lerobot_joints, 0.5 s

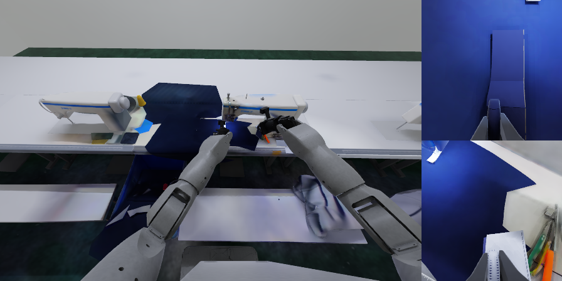R joints -30 -35 35 79 -37 -47 9, 741 -226 134, 60 30 -75, 44 -90 0, 9. L joints 31 1 -35 -58 51 43 -40, 739 -3 26, 54 0 -84, 0 -100 0, 9. Torso joints -295. Base. Camera 158 60 780, 60 0 -80, 0 -100 0
{"right_j1.pos": -30.0, "right_j2.pos": -34.8, "right_j3.pos": 34.8, "right_j4.pos": 78.6, "right_j5.pos": -36.7, "right_j6.pos": -47.1, "right_j7.pos": 9.1, "right_grip.pos": 10, "left_j1.pos": 30.9, "left_j2.pos": 1.4, "left_j3.pos": -34.9, "left_j4.pos": -58.0, "left_j5.pos": 50.6, "left_j6.pos": 42.6, "left_j7.pos": -39.8, "left_grip.pos": 10, "t1.pos": -295.5, "forward.pos": 0.0, "left.pos": 0.0, "turn_left.pos": 0.0}

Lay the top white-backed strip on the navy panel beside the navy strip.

{"right_j1.pos": -30.0, "right_j2.pos": -34.8, "right_j3.pos": 34.8, "right_j4.pos": 78.6, "right_j5.pos": -36.7, "right_j6.pos": -47.1, "right_j7.pos": 9.1, "right_grip.pos": 4, "left_j1.pos": 30.9, "left_j2.pos": 1.4, "left_j3.pos": -34.9, "left_j4.pos": -58.0, "left_j5.pos": 50.6, "left_j6.pos": 42.6, "left_j7.pos": -39.8, "left_grip.pos": 32, "t1.pos": -295.5, "forward.pos": 0.0, "left.pos": 0.0, "turn_left.pos": 0.0}
